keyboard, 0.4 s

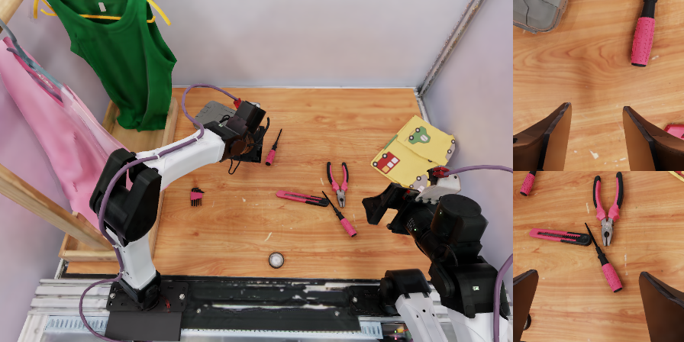R 280 643 291, -15 44 88, 94 33 -1, 88. L -38 755 502, 15 80 58, 98 -5 -18, 45. Camera 854, -2 86 51, 100 2 0

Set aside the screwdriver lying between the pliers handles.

L> d30 f21 w30 k3 e2 j3 x1
